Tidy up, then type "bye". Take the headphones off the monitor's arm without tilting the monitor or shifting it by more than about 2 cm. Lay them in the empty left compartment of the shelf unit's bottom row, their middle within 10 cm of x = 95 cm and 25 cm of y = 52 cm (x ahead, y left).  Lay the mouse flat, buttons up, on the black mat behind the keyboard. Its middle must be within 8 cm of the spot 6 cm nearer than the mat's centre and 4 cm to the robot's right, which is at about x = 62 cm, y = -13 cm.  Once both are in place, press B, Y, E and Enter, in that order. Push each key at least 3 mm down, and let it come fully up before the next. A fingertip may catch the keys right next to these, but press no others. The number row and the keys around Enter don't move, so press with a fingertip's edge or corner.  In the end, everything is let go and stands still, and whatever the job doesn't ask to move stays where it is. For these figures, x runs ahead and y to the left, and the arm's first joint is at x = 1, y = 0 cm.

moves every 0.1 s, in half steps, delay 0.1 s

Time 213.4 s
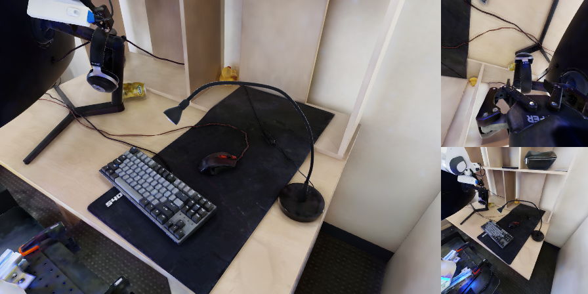C540 R406573463493586550402485511087e394483320

R483492537513496505500
R484494539513496505500
R485494538514496504500
R491496535513496502500
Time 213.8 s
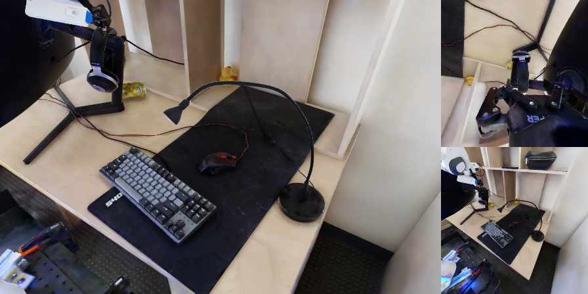C540 R404573465491585552402484509087e394483321

R497496530510498502500
R500496527510498502500
R502494526510498502500
R502494526510498502500
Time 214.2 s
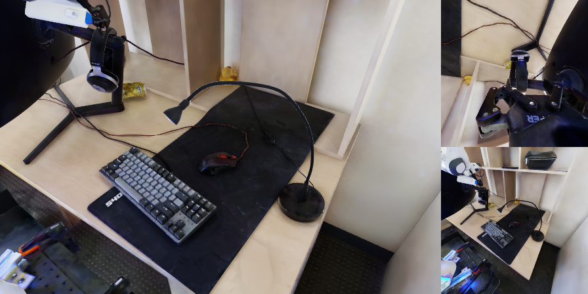C540 R403573466490584553402483508087e394483322

R500496521507498502500
R501498516
R501500507
R503500503
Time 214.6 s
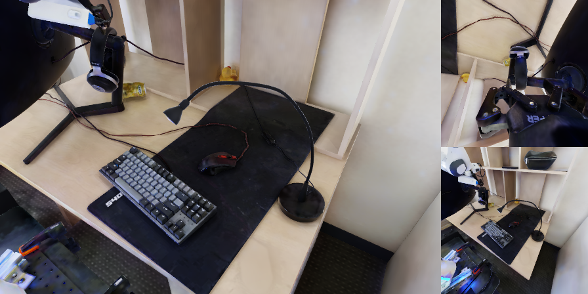C540 R403572469489582556402482507087e394484323

hold
hold
hold
hold
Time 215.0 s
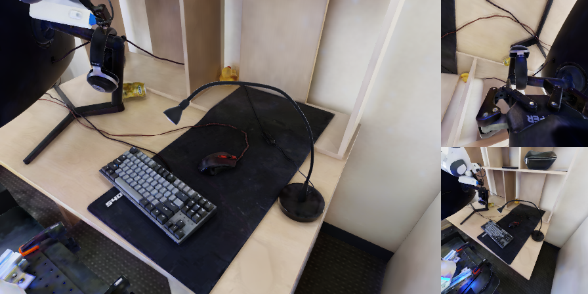C540 R403572469489582556402482507087e395484324

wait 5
R500514508
R499528520497496500500
R500546535
R501556545499494501500
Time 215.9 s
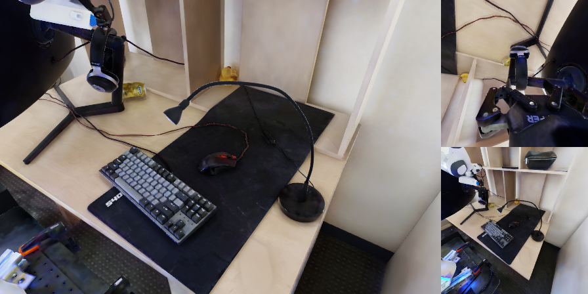C540 R403574469488582556402482506087e395484325

R503550545
R502546544
R498538540
R495532537
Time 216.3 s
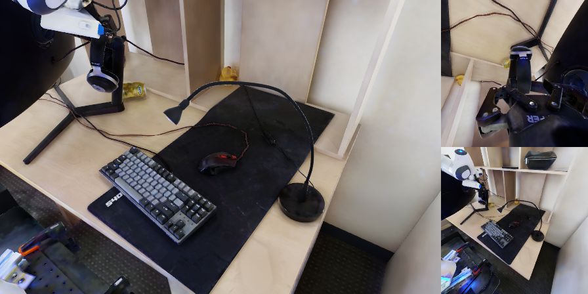C540 R403581474487583555402481505087e398487331

R496526531
R496522528
R497520524
R496520522
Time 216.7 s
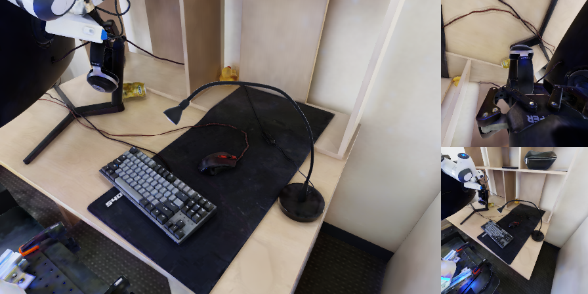C540 R403585477486582555402480505087e399489335

R495520521
R495520521
R495516518
R496512514
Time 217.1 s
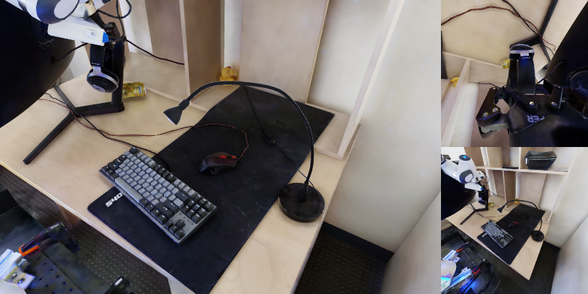C540 R402587478485582555402479505087e400490337

R498508513500498497460
R497508511500498497460
R497506511499498496460
R497508508499498496460
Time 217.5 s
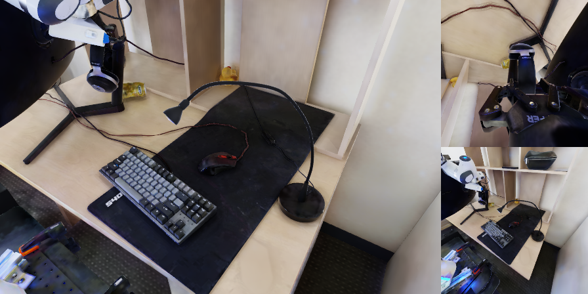C540 R402587479485582555402480504068e400490338

R498508507500498497460
R501506504499502499460
R501502504500502500460
R501502504500502500460
